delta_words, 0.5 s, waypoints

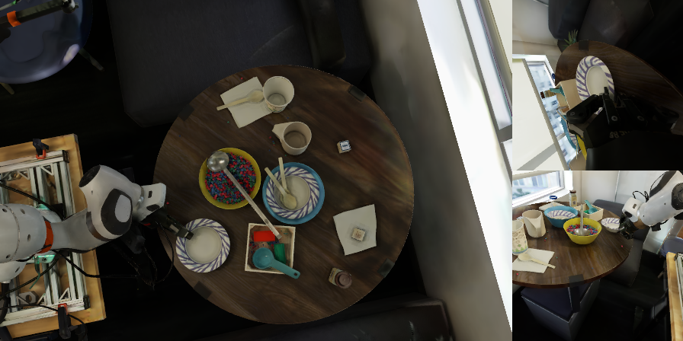R -201 1320 5, 59 71 -39, -59 71 40, 14. Camera 1347, 0 99 14, 100 0 0

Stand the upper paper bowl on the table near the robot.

R left 1 up 1 tipaway 0 open 12
